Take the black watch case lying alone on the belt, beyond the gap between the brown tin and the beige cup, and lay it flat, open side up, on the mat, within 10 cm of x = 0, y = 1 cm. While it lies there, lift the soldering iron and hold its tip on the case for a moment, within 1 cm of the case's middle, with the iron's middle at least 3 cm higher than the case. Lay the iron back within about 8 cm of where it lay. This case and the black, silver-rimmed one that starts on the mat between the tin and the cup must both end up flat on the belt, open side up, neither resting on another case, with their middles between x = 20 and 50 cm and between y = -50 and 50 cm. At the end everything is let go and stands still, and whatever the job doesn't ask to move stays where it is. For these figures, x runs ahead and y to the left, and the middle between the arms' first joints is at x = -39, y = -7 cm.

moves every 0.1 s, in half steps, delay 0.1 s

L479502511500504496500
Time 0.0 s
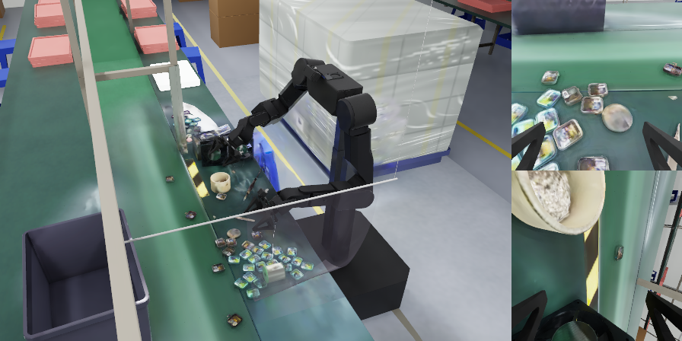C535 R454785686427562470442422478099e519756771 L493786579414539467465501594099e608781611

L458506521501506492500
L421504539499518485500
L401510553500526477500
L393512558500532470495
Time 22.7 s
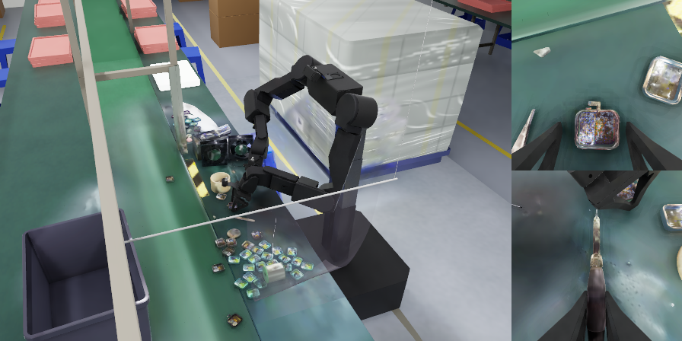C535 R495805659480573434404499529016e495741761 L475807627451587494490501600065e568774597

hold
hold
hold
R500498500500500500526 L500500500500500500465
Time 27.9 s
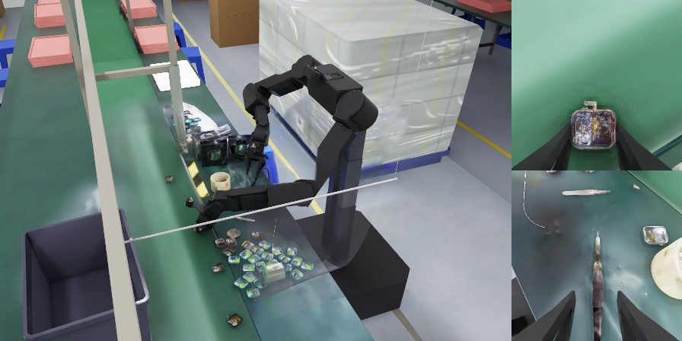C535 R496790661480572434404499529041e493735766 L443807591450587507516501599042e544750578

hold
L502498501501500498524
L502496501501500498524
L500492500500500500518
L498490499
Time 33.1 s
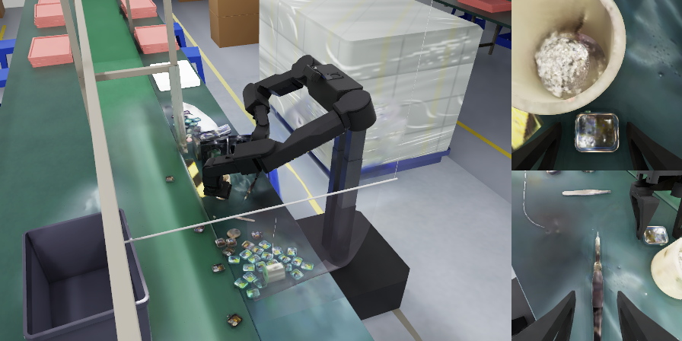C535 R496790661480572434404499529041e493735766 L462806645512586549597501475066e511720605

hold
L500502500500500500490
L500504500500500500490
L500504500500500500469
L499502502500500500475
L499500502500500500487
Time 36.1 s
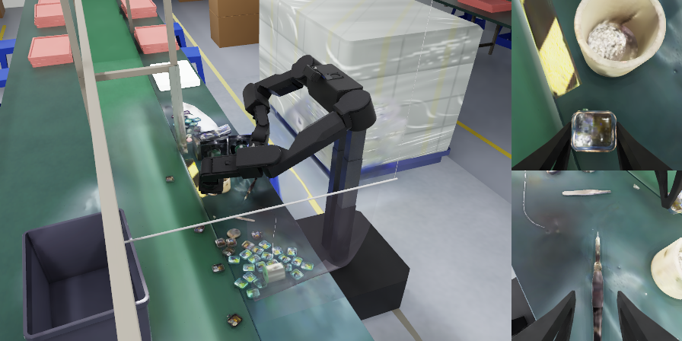C535 R496790661480572434404499529041e493735766 L453797634494587548599501511042e517724592

L475502476506446502490
L475498482505448504490
L479500482504450501490
L479498482504450501490
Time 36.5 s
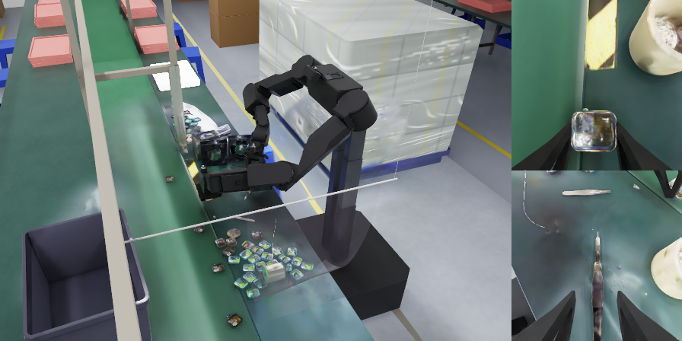C535 R496790661480572434404499529041e493735766 L448798628476587543588501548042e527736585

L479496482503450503490
L480496480503450503490
L480496480504450501490
L477496481504450501490
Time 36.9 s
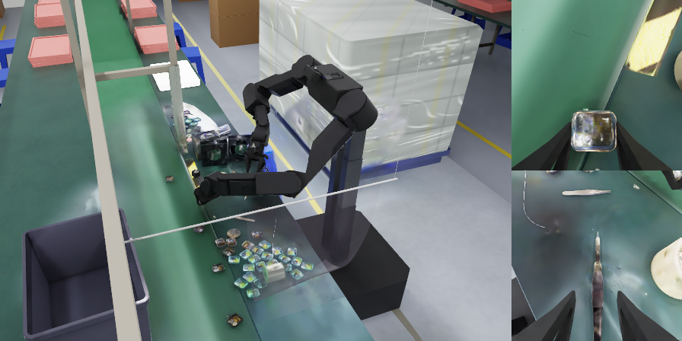C535 R496790661480572434404499529041e493735766 L443798622461587530564502577042e534745584

L475498480503450503490
L475502482501450503490
L473512486504452501490
L470520484504454501490
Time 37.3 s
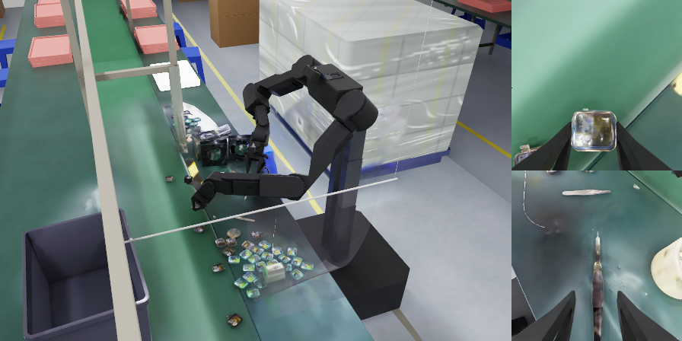C535 R496790661480572434404499529041e493735766 L437798615451586514531502595042e536750587

L479536488503468499490
L495554492502484494490
L501546492500492496490
L502534494500494496490
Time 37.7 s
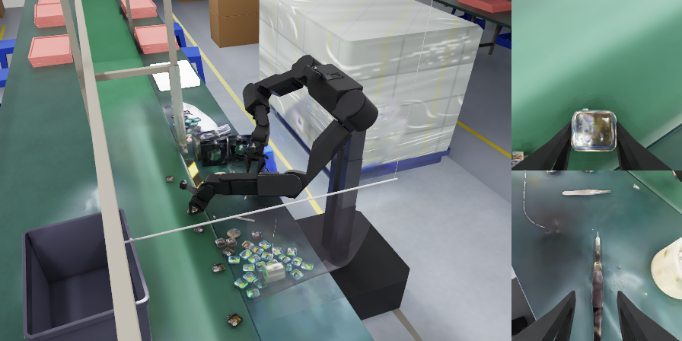C535 R496790661480572434404499529041e493735766 L434804613449586509518501598042e534751592

L501516503
L502508507
L500504504
L499502504
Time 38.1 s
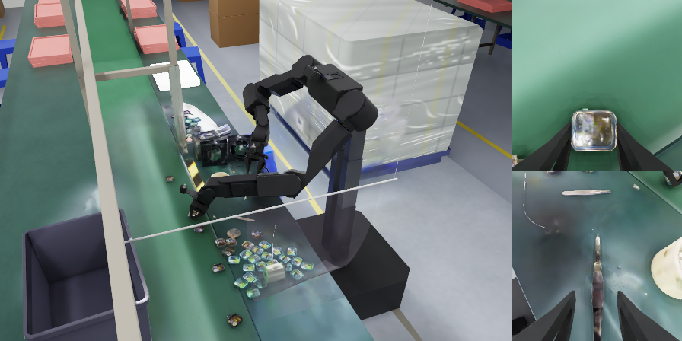C535 R496790661480572434404499529041e493735766 L434806612450586508517501599042e534751592

L499502504
L499502504
L499502504
L499504502
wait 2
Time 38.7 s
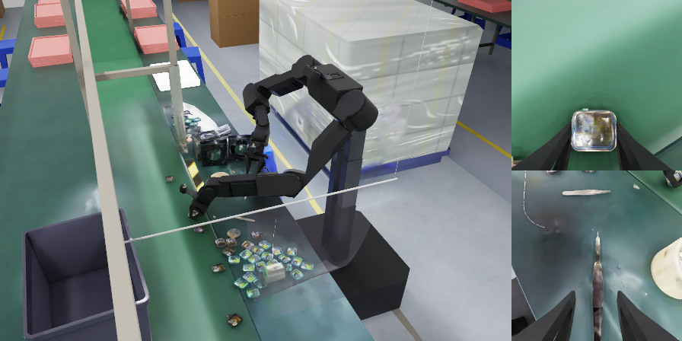C535 R496790661480572434404499529041e493735766 L434806613450586508517501599042e534751593

L500496500500500500523
L500494500500500500523
L499490502499500502518
L500488500
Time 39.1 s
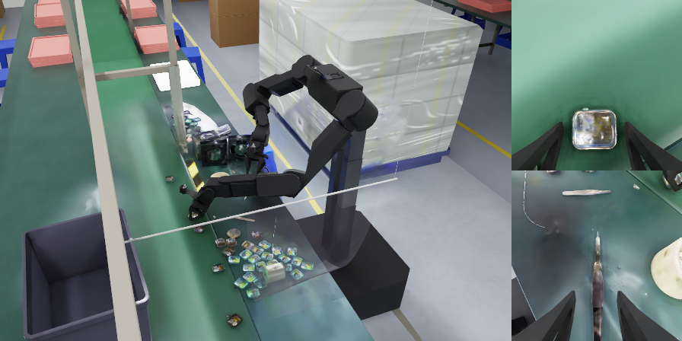C535 R496790661480572434404499529041e493735766 L434806612451587507516501599064e534751593

L499470502
L501458498
L508440496
L517432489
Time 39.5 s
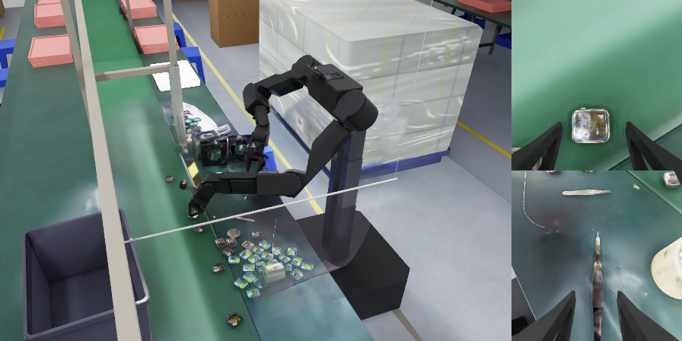C535 R496790661480572434404499529041e493735766 L435799614451587507516501599064e535751592

L525436490
L530444494
L532462499
L529474498
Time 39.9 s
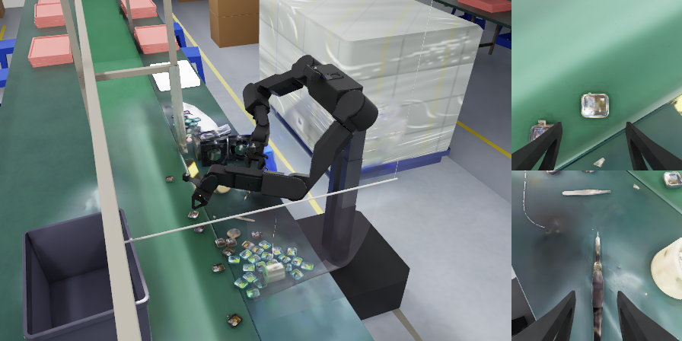C535 R496790661480572434404499529041e493735766 L440789612450587506516502599064e539753588

L518486498
L510492497
L506498496
L506500496
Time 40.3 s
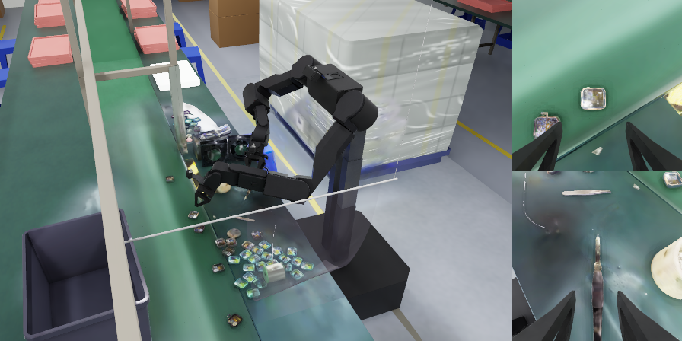C535 R496790661480572434404499529041e493735766 L442787613449586507517502599064e541754587

L507502494
L507502494
L504502495
hold
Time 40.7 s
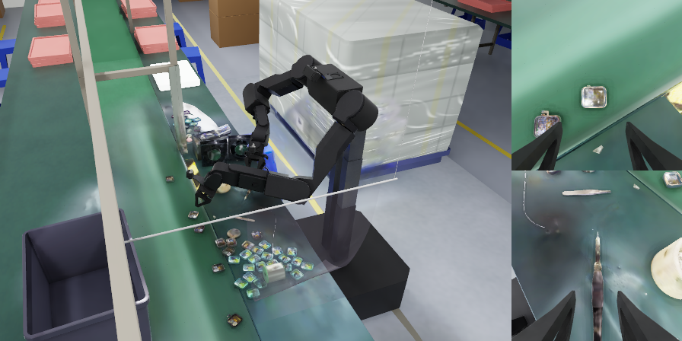C535 R496790661480572434404499529041e493735766 L442788612450586507516502599064e542755586

hold
hold
hold
hold
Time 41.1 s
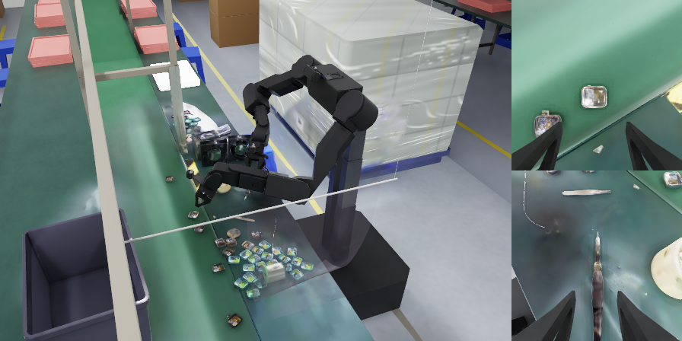C535 R496790661480572434404499529041e493735766 L442788612449586507516501599064e542755586

hold
hold
hold
hold
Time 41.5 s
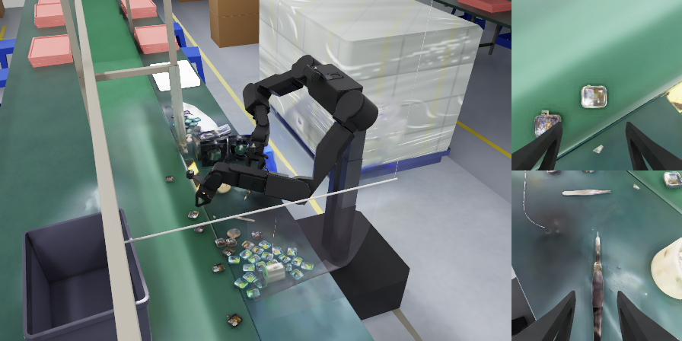C535 R496790661480572434404499529041e493735766 L442788612450586507516501599064e542755586

hold
hold
hold
hold
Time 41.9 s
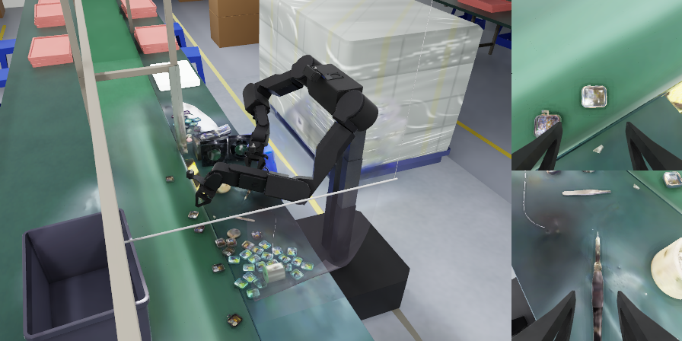C535 R496790661480572434404499529041e493735766 L442788612450586507516501599064e542755586

done
